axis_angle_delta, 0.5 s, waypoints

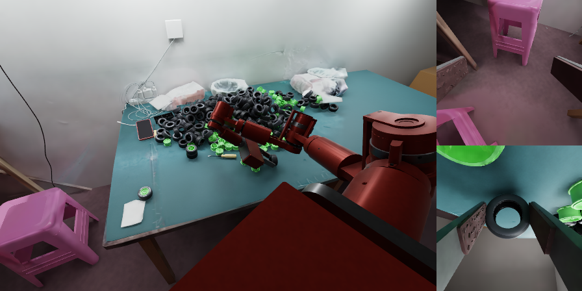R 357 -567 32, -46 -62 -64, 81 -59 0, 45. L 548 409 -123, 76 2 -65, 2 -100 0, 94. Base. Head -42 42. Camera 96 -39 611, 55 -50 -67, -67 -74 0

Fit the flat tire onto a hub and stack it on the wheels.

right position: 0.7 1.5 3.7; rotation: 0.79 -0.60 -0.11 21.9; gripper: 0.0
left position: 0.0 0.0 0.0
base: 0.0 0.0 0.0
head: 0.1 -0.1
